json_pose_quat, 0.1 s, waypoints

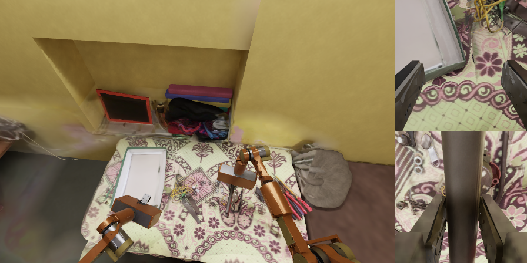R 604 -164 136, 0 0 -100, -29 -96 0, 17. L 501 201 186, 47 -17 -87, -38 -93 -2, 45. Base. Camera 255 1 995, 62 0 -78, 1 -100 0
{"right": {"position": [0.604, -0.164, 0.136], "rotation": [0.002, 0.989, -0.148, 0.000], "gripper": 0.017}, "left": {"position": [0.501, 0.201, 0.186], "rotation": [0.042, 0.948, -0.187, 0.255], "gripper": 0.045}, "base": [0.000, 0.000, 0.000]}

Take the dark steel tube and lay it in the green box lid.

{"right": {"position": [0.573, -0.097, 0.135], "rotation": [0.003, 0.967, -0.256, -0.002], "gripper": 0.000}, "left": {"position": [0.487, 0.114, 0.185], "rotation": [0.048, 0.944, -0.208, 0.253], "gripper": 0.044}}
